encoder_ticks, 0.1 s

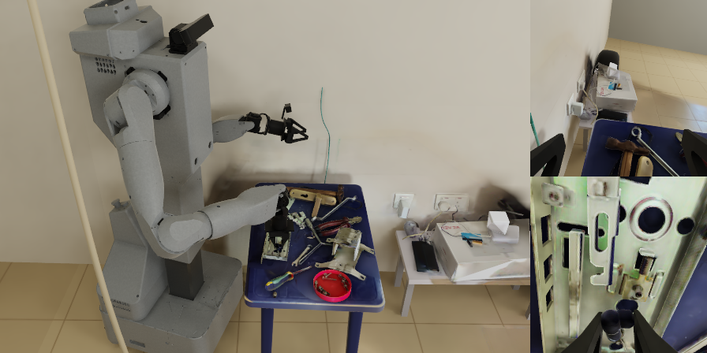R joints -39 -38 72 101 39 -38 82, 454 -86 23, 1 -4 -100, 93 36 0, 24. L joints -29 -6 8 -138 13 29 -13, 434 308 271, 94 27 -21, 31 -93 19, 89. Camera 860 -1457 1302, -26 78 -56, 95 32 0
1604,1615,2872,3194,2487,1612,2976,24,1718,1982,2139,473,2193,2381,1899,89

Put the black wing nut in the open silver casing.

1608,1619,2872,3186,2488,1617,2967,0,1718,1982,2139,473,2193,2381,1899,89
